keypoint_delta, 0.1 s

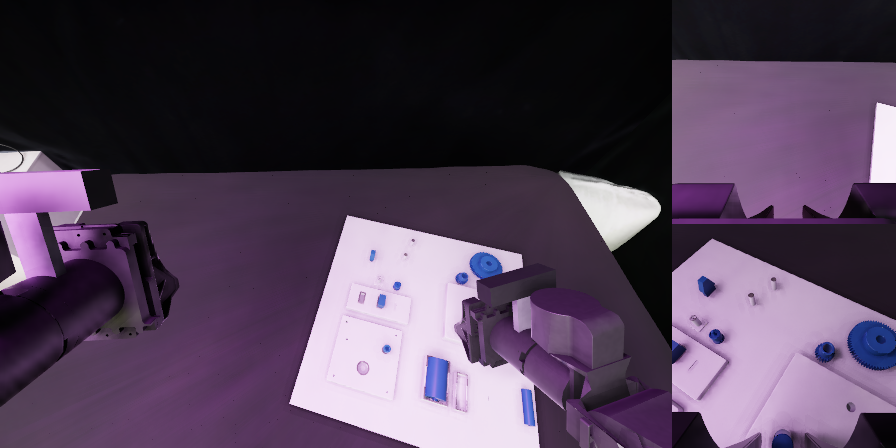R 228 504 113, -18 71 68, 96 0 27, 37. L -205 315 116, -4 67 74, 100 0 5, 25. Camera 547, 0 84 54, 100 0 0

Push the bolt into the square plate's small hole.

R499501499504497506495497503 L500500500495500500504500500
